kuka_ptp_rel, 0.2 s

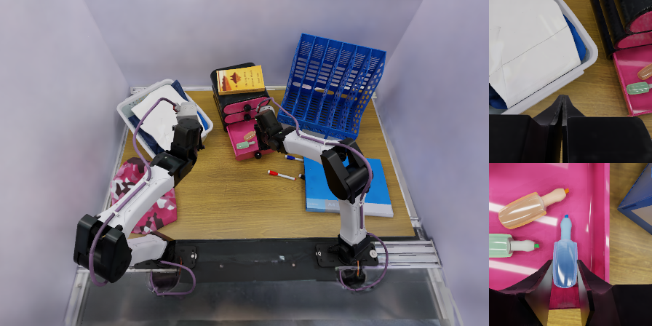R joints 34 118 81 -12 14 14, 434 -45 45, 66 15 -74, 25 -97 2, 26. L joints -26 70 52 -9 -27 -14, 363 210 205, 91 7 -42, 9 -100 1, 0. Camera -164 42 953, 48 -1 -87, -1 -100 0

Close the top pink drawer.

R: PTP_REL {A1 -0.09, A2 0.45, A3 -0.46, A4 1.15, A5 -0.13, A6 -0.18}
R: GRIP(0.0)
L: PTP_REL {A1 2.32, A2 -7.05, A3 -4.24, A4 -2.17, A5 3.34, A6 1.84}
